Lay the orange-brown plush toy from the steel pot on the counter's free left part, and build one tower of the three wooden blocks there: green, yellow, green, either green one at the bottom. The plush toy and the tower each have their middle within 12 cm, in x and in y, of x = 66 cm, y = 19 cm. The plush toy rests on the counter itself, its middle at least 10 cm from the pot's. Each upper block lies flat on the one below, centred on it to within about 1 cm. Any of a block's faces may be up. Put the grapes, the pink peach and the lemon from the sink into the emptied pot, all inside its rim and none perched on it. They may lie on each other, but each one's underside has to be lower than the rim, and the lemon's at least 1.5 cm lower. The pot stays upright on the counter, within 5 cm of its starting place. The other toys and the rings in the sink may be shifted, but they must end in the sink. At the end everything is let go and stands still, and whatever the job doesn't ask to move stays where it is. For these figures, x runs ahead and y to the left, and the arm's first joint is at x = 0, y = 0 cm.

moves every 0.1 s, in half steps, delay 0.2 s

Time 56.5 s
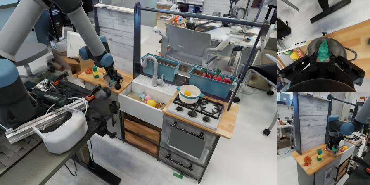C537 R461678517522597489439523576043

hold
hold
hold
hold
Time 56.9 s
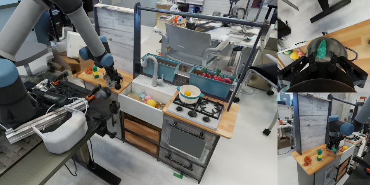C537 R462678517523597489439523576050

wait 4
R494476502
R489452504
R526430496509494511510
R569428485520488522510
R602424474528484532508
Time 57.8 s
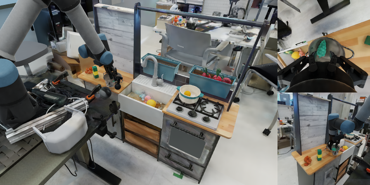C537 R461672517521597489438522575052

R602422476527484530500
R568446486518490519500
R531474496507496508500
R503494503
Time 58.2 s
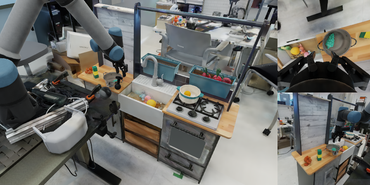C537 R478660513502600506429498571060

R503494503
R503494503
R503494503
R503496503
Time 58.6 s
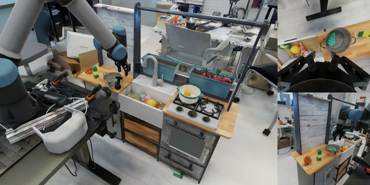C537 R478659513502600506429497571060

R501496502
hold
hold
hold
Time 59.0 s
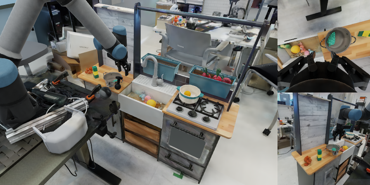C537 R479659513502600506429497571060

hold
R513510501
R549534499503496507500
R598568493508492514500
R639598481513490521500
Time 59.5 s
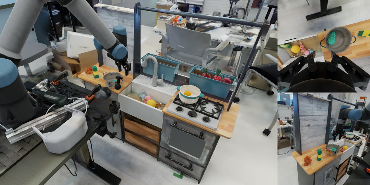C537 R481660513502600507429496570060

R658622464516490524500
R659630451519490525500
R642626441519490520500
R611606444519492514500
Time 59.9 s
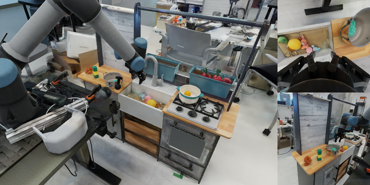C537 R508680508487598516426480564060

R569574457513496510500
R529538480507498506500
R505514491
R497508497
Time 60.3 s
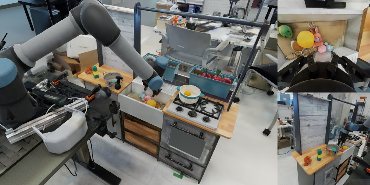C537 R524693501480595524426469560060

R497508497
R497506499
R497506499
R499506498
R499504498
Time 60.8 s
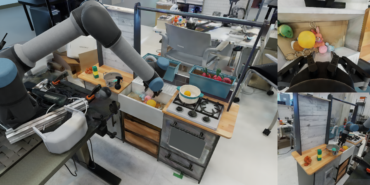C537 R524694501479595524426469559060

hold
hold
hold
R500506504502496499500
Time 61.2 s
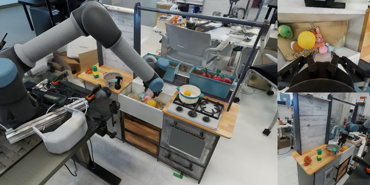C537 R523694501479595524426469559060

R499512507501492497500
R495522509501488497500
R493526509501486497500
R495526509502486499500
R495522509502486499500
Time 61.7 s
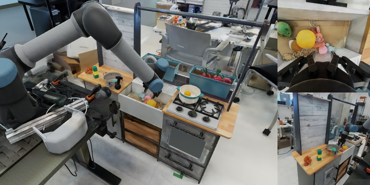C537 R523698502479595523422469555060

R496520506502486499500
R493520505501486497500
R495518504501492497500
R494516507
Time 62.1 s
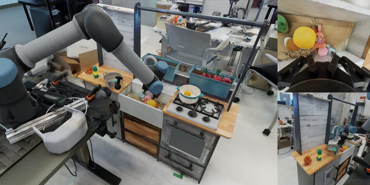C537 R522701503477595523417469547060

R494516507
R493516505
R495514504
R497512503
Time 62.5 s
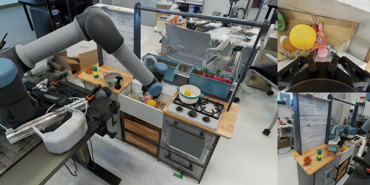C537 R521704503478595523417470546060

R500506504500498500460
R499502503500500500460
R499500503500500500460
R499502503500500500460
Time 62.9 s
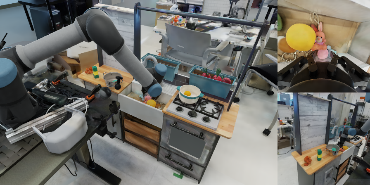C537 R521706503478595523416470546042

R499500503500500500460
R498500501500500500460
R498500501500500500460
hold
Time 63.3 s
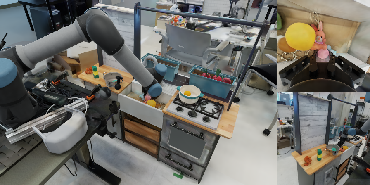C537 R521706504478595523416470546041

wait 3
R507464491
R517430482
R523402476
R525402477
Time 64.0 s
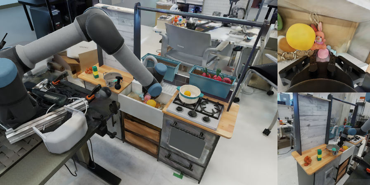C537 R522701503478595523416469545041

R525400477
R527400476
R496396489504488490490
R463390504507476480490
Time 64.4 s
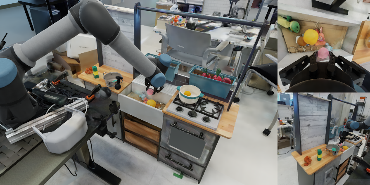C537 R526683499477595523416469545041

R438386517510468472490
R441384519510468472490
R464426512508480482490
R487464505503490492490
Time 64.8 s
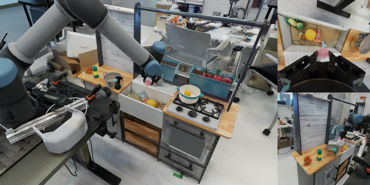C537 R516662501488596525406481527041

R503496501
hold
R503496501
R503496501
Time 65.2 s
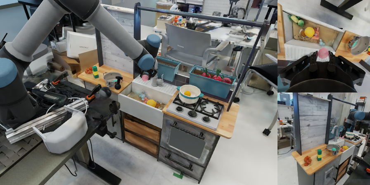C537 R515660501489596525405482525041

R502496499
R502498499
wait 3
R490500506501498497490
R458504524501494493490
R413510546504488488490
R368514562504480483490
R337512566505476481490
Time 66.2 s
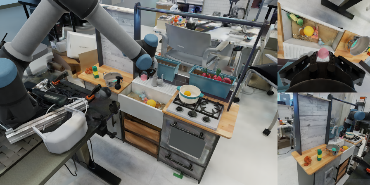C537 R506661506493596527403487520041

R319504558507474480490
R316498546509474479490
R329494530510476481490
R360492518507480484490
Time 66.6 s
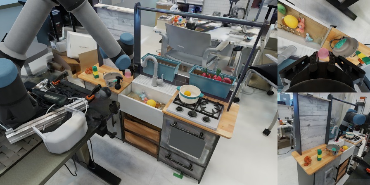C537 R478662515499595530400498506041

R410494506505488491490
R458496502500494496490
R489500500
hold
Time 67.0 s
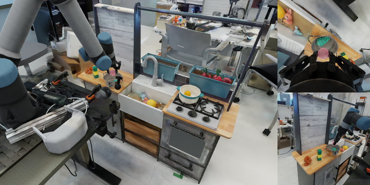C537 R459660518504594533400505497041

hold
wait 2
R499512503
R499524507
R500532511
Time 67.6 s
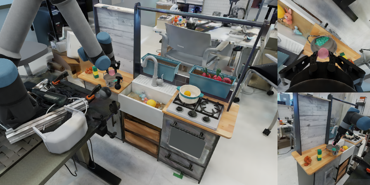C537 R459661518504594533400505496041

R499522509
R501522508
R499526509
R500536511
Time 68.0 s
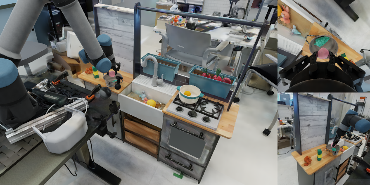C537 R459665520504594533400505496041

R500536511
R502534510
R500532511
R499530509
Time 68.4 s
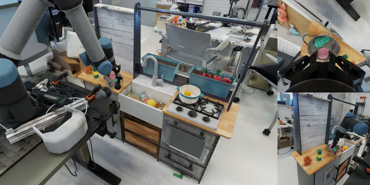C537 R459670522504594533400505496041

R499530509
R500526506
R500524506
R500520506
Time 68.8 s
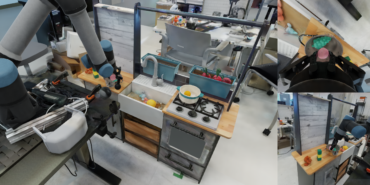C537 R459675523504594533400505496041

R500518506
R499512503501500502514
R498508501501500502510
R497504499500500500510
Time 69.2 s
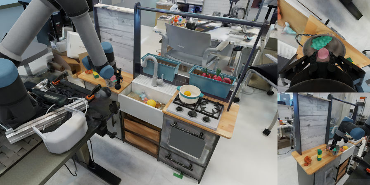C537 R460677524503594533400505496043

R499506498
R499506498
hold
hold
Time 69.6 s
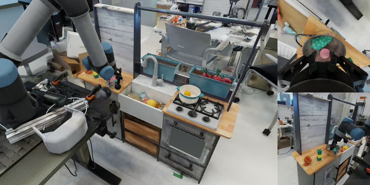C537 R459678524504594533400505496050

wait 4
R497466488
R497434477
R533414459486498497530
R570420450470496495530
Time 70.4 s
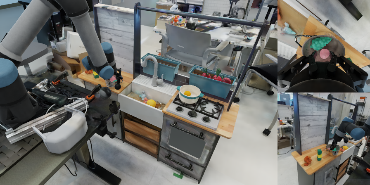C537 R459673522503594533400505496050

R596424444458496493528
R597422446458496493516
R562448466474496495505
R529474486490498496500
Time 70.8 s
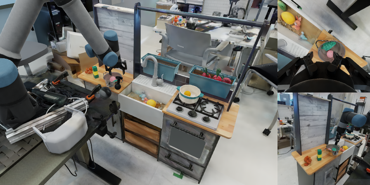C537 R474659512506599509401507492081

R503496501
R501496502
hold
hold
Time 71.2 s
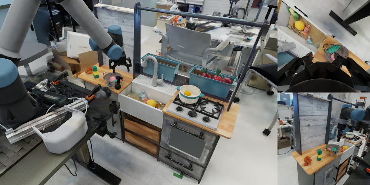C537 R476657511507599507401508492081

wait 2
R532514489497500499500
R615560460490498497500
R706622412481498495500
R662600426484498498500
R664618399482498499500
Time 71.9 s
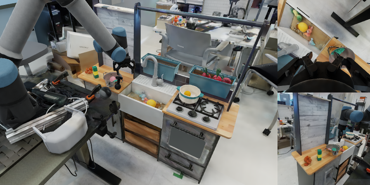C537 R494666505509600502401509490081

R656624385482498499500
R657630376482498499500
R571564435491500499500
R516518481
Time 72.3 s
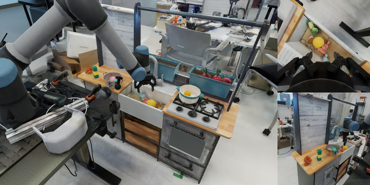C537 R524689484510599490401509488081

R501504497
R499504498
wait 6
R500508500501498502500
R498516501
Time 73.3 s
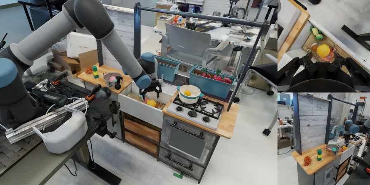C537 R525690483510599490401509488081

R500524500
R502528499500498500500
R504526499
R504524499501496502500
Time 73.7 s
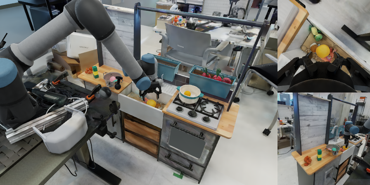C537 R525695483510599490401508487081

R504520499
R502520499
R502518499
R502516499
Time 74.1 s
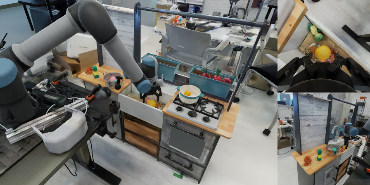C537 R525699482509599490401508485081

R504514499
R502514499
R502512499
R503512501
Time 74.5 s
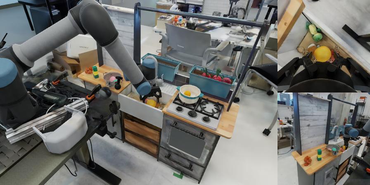C537 R526701482509599490401508485081

R503506501500498500460
R503502501500498500460
R500500500500498500460
R500500500500500500460
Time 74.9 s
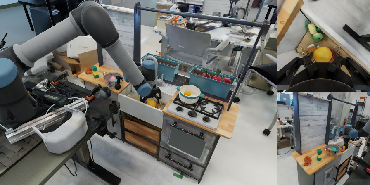C537 R526703482509599490401508485058

R500500500500500500460
R500500500500500500460
R500500500500500500460
hold
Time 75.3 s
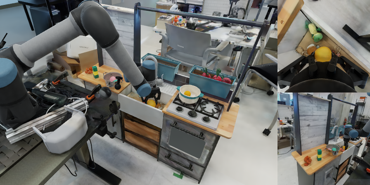C537 R526703482509599490401508485053

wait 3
R497464503
R494430507
R471398518502502516490
R451392528502502532490
R436384534502504542490
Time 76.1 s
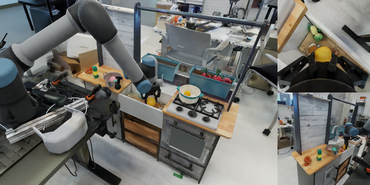C537 R523691483503600491401502485053

R439382535504502542490
R439382535505504539490
R441384537503502535490
R464424523502502521490
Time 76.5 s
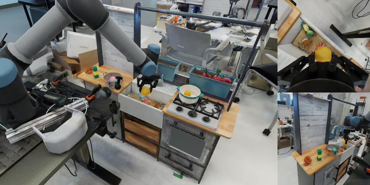C537 R512673488479597493403478487053

R488462513501500508490
R501492504
R501494504
R501496502
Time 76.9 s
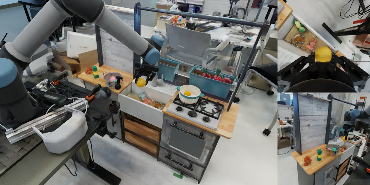C537 R508665491470595493406469488053

R501494502
R501496502
hold
hold
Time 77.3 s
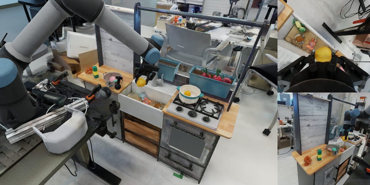C537 R508664491470595493406469488053

hold
R441496545
R304486629
R319486618
R254484623
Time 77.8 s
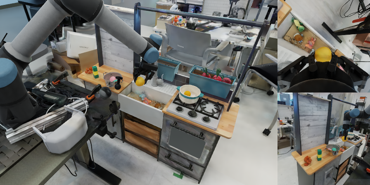C537 R489663503470595493406469487053

R292488584
R322490566
R451496518
hold
